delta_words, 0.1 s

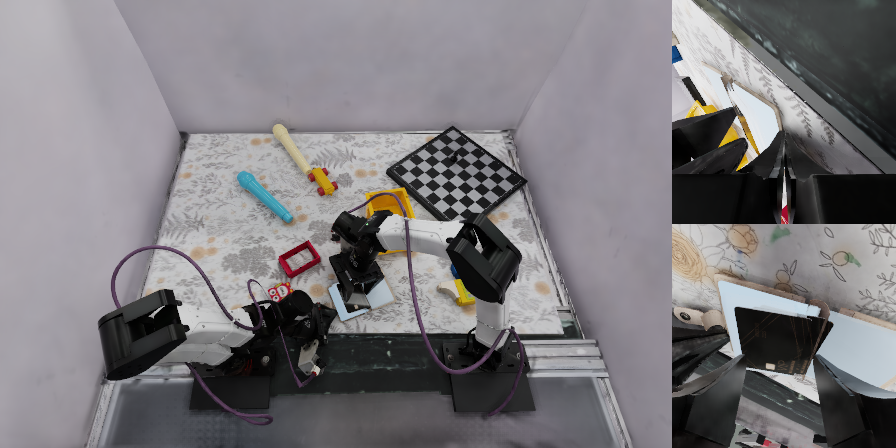R 46 924 362, -27 95 -13, 85 30 43, 60. L -13 942 306, 73 67 12, -66 74 -10, 0. Camera 953, 0 85 53, 100 1 0

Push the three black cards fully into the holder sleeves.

R right 10 up 5 near 4 tipnear 1 tipright 1 close 1 L left 1 down 2 near 1 tipaway 0
